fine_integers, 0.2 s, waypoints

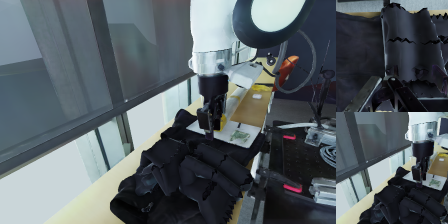R 477 190 193, -5 0 -100, -1 100 0, 53. Camera 341 578 444, 54 -73 -41, -82 -56 -9
47737,18996,19263,119,-30912,63,5305

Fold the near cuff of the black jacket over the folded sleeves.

43577,17751,17383,263,-31859,-76,5291
